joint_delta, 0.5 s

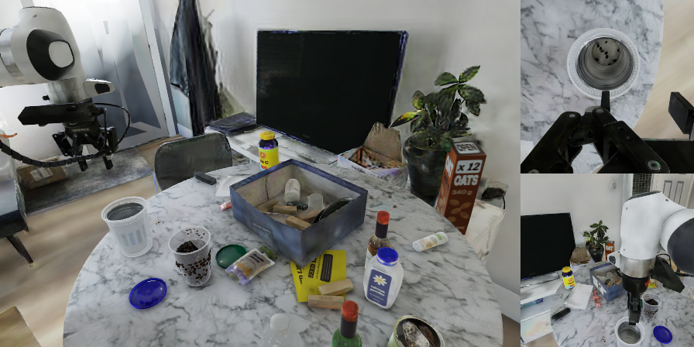R joints 26 5 14 -129 -3 135 2, 408 342 267, 0 0 -100, -63 77 0, 60. Camera 157 -415 579, 67 58 -47, 63 -78 -7

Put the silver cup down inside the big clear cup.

done
